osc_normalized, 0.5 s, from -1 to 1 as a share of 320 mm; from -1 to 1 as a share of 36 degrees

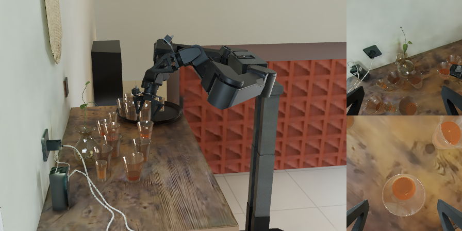R 464 73 121, 25 24 -94, 68 -73 -1, 89. L 424 225 358, 93 1 -36, -11 -95 -30, 99. Camera 506 1788 737, -9 -94 -34, -100 10 0

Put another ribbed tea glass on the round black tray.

[0.001, 0.003, -0.017, 0.002, -0.004, -0.002, -0.81, 0.000, 0.000, 0.000, 0.000, 0.000, 0.000, -0.99]
